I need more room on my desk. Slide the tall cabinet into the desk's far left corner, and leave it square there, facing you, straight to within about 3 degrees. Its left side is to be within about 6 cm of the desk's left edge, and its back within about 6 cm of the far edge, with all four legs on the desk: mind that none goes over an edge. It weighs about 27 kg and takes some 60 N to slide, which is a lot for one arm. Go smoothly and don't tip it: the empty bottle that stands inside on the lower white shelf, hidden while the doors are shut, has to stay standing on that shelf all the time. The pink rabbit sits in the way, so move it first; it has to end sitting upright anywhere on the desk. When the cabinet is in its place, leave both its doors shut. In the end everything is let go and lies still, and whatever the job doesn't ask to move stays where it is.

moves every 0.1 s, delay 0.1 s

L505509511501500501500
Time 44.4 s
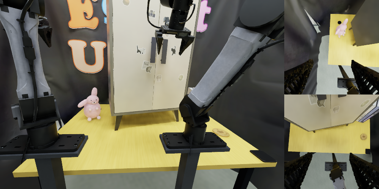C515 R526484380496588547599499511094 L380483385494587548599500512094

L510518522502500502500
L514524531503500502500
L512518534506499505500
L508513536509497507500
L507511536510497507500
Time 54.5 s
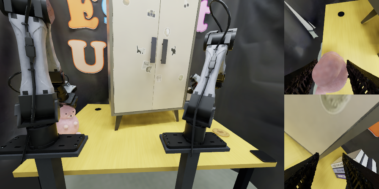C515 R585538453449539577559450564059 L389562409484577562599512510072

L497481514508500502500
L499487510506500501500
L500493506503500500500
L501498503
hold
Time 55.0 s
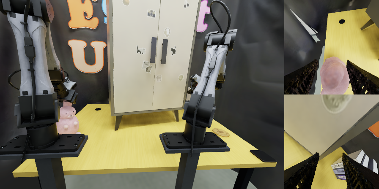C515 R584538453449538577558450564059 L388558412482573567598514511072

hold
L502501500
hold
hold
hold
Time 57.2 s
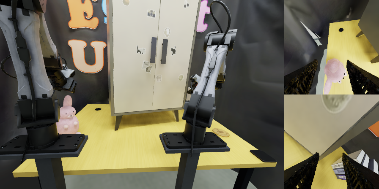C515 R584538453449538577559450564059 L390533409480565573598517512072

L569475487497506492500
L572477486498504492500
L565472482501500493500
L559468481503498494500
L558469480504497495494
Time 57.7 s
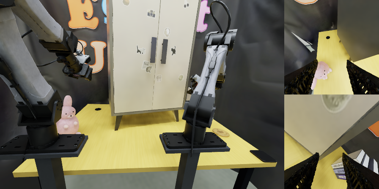C515 R584538453449539577559450564059 L423517407498559581600509496072

L556470480505496496494
L555472485506494496492
L552472491508492497495
L551473499510490497494
L552475504511488498500
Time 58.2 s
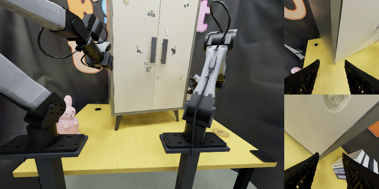C515 R584538453449539577559450564059 L456502400512549587599503485061

L554478512514487498494
L556474517517487497495
L557472526521487495495
L560467533524488494500
L562468537526489494500
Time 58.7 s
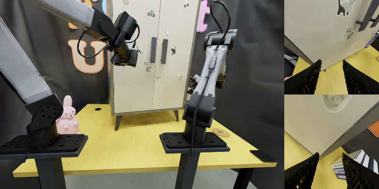C515 R584538453449539577559450564059 L489496406511533594599504487053

L564469536526491494500
L555470532525492495500
L545472528524492495500
L527476521520492496500
L516481515515493497500
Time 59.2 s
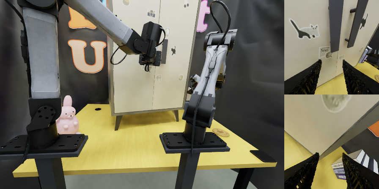C515 R584538453449539577559450564059 L511490416510509599599502489053

L505487509510494498500
L500493506506494499500
L498500504503495501500
L499506504501496503500
L500509504500496503500
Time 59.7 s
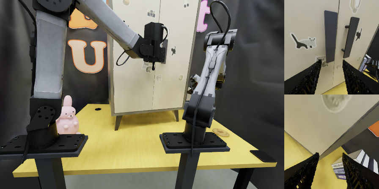C515 R584538453449539577559450564059 L512484417508500600600498492053

L500510504499496503500
L500510503499497503500
L499506502499498502500
L499502501
hold
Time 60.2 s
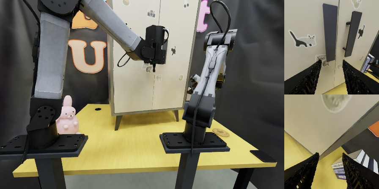C515 R584538453449539577559450564059 L512487418505501600600501495053

hold
hold
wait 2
R497500505502498498500 L501501508
R494500510504497495500 L501501517
R492500514506496493507 L500501522
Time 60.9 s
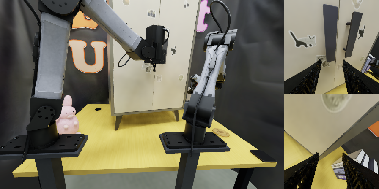C515 R584538453449539577558449564061 L513486420504500600600500496053

R488500517507496491507 L498502525
R488498517506496492500 L498502523499501502495
R490496515505498493500 L501503519499503502495
R489495512505498496500 L502504514499503502495
R486494511505497498500 L502506512498503503500
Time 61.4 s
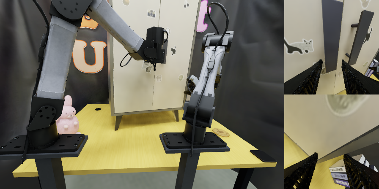C515 R580538457448539576552444565066 L512485426503499600600499497048

R488495508504497499500 L502506509498503503460
R489496506503497500500 L501505506498503503460
R490497505503497500500 L504505504498504503471
R490497505503497500500 L504505503498505503471
R489497505503497500500 L504505503498504503471
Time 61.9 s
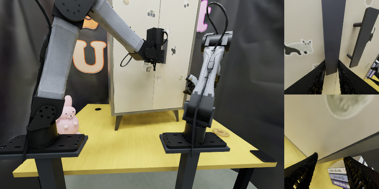C515 R580538458448539576551442564066 L512485427501499600600499499031

R489497504502497500500 L504505502498504503490
R490497503502497501500 L504505502498504503490
R490498502501497501500 L504505502498504503490
R491498501501497502500 L504505502498504503490
R491498500501497502500 L504505502498504503490
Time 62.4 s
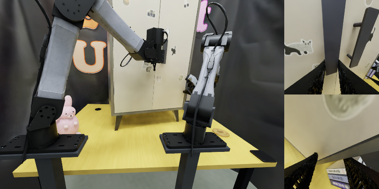C515 R579538459449538577550441563066 L512485427501499600600499499031

R492499500501497501500 L504505502498504503490
R492499500 L504505502498504502490
R492499499 L504505502498504502490
R492499499 L504505502498504502514
R492499499 L504505502498504503510
R492499499 L504505502498504502508
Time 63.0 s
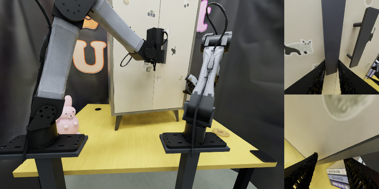C515 R579538459449538577550441563066 L513486428504501600600501496041

R492499499 L500502501
R492499499
R492499499
R492499499 L499498502
R492499499 L499498504
R492499499 L500498505
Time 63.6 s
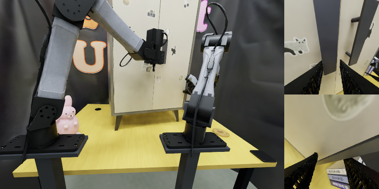C515 R579538459449538577550441563066 L513487428505502600600502495040

R492499499 L500498506
R492499499 L500499505
R492499499 L499501504
R492499499 L499501503
R492499499 L499501502
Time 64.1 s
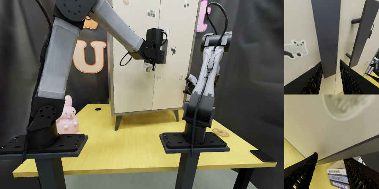C515 R579538459449538577550441563066 L513486429506502600600502494040

R492499499 L499501502
R492499499 L499501502501499499460
R492499499 L499501502501499499461
R492499499 L504501501501501500471
R492499499 L504501501501501501471
R492499499 L504501501501501501471
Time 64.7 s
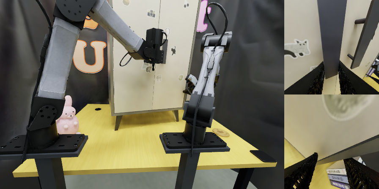C515 R579537459449538577550441563066 L512486430504502600600500496030

R492499499 L504501501
R492499499 L504501501
R492499499 L504501501
R492499499 L504501501
R492499499 L504501501
R492499499 L504501501
R492499499 L504501501
R492499499 L504501501
R480495501502493503500 L481499504501493501490
R467490504503489504500 L458496508501484501490
R453486504505484506500 L441495510501477500490
R439482503507479507500 L425494512501471500490
R431479502508476508500 L414494512501466500490
R422477501509472509500 L402493512501461500490
R418476499510471509500 L397493512501459500490
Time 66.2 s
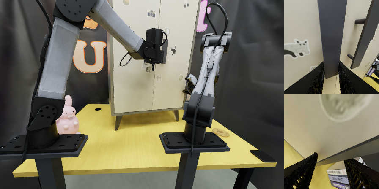C515 R579537460448537577552442563066 L512486430504502600600500496030

R414475498511469509500 L391492511501456500490
R414475498511469509500 L392493511501457500490
R414475498511469509500 L392493511501457500490
R415475498511469509500 L392493511501457500490
R415475498511469509500 L392493511501456500490
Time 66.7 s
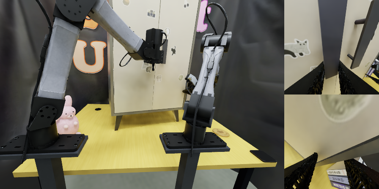C515 R579537460448537577552442563066 L512486430504501600600500496030

R415475498511469509500 L392493511500456500490
R414475498511469509500 L392493511500456500490
R415475498511469509500 L392493511500456500490
R415475498511469509500 L392493511500456500490
R414476499511469509500 L374491510500450500490
R413477500510469509500 L355490509501443499490
R406474499511467510500 L347489507501439499490
R398472498512464511500 L338489505500435499490
R396471498512463511500 L336489505500433499490
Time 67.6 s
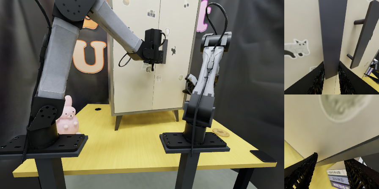C515 R579537460448537577552442563066 L512486430507500600600499493030

R395471498513463511500 L333489504500432499490
R392470497513463511500 L330489504500431499490
R389470497513462511500 L326489504500430499490
R387470496513462511500 L323489505500430499490
R386472493512462511500 L320490505500430499490
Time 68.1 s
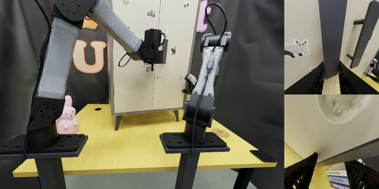C515 R579537461449536578552441562067 L512486430507500600600499493030

R384473492512462510500 L317490506500431499490
R381473492511463510500 L313490507500431499490
R379473492511464509500 L310490508500432499490
R377474492510464508500 L309491508500432499490
R376474493509465508500 L306491509500429499490
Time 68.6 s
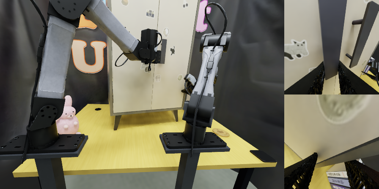C515 R576537460447534578552441562067 L510486430514500599599499486029

R500500500500500500500 L500500500500500500490
R500500500500500500500 L500500500500500500490
R498499500 L496500503
R497499500 L492499505500496500490
R498499499 L491499505500495500490
R499499499 L491499504500496500490
R499498498 L491498504500496500490
R500498497 L491499504500496500490
R500498497 L491499504500496500490
R500499497 L493499503500495501490
R500499497 L498500500499495502490
R500498497 L501500499499495502490
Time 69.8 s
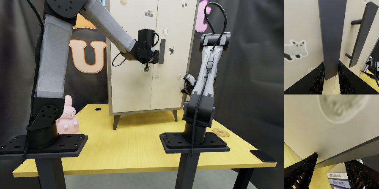C515 R575537460447534578553441561067 L509486430516501599599499484029

R500498497 L500500499499495502490
R500499497 L498500501500495502490
R500498497 L498500500500495502490
R500498497 L498500500500495501490
R500499497 L498500500500495502490
R500498497 L498500500500495502490
R500498497 L498500501500495502490
R500498497 L498500500500495501490
R500498497 L498500500500495501490
R501499498499500499500 L498500501500495501490
R504500498498504496500 L498500500500495502490
R506500498497506495500 L498500500500495502490
